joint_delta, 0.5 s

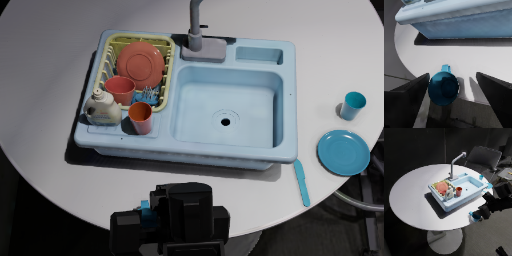R joints 5 96 46 4 -18 8, 405 93 61, 63 37 -68, 21 -93 -32, 75. Camera 143 17 799, 50 3 -86, 4 -100 -1

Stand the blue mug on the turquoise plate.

R591534552395637411499
